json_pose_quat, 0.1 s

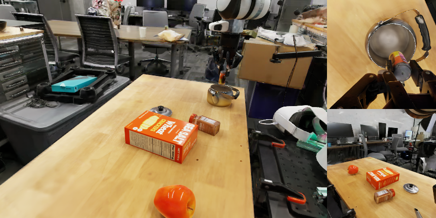R 364 -357 147, 0 0 -100, -85 53 0, 27. Camera 346 573 423, 26 -85 -46, -95 -31 4
{"arm": {"position": [0.364, -0.357, 0.147], "rotation": [0.001, -0.486, 0.874, 0.002], "gripper": 0.027}}

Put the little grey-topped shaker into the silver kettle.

{"arm": {"position": [0.364, -0.361, 0.133], "rotation": [0.001, -0.485, 0.875, 0.001], "gripper": 0.000}}
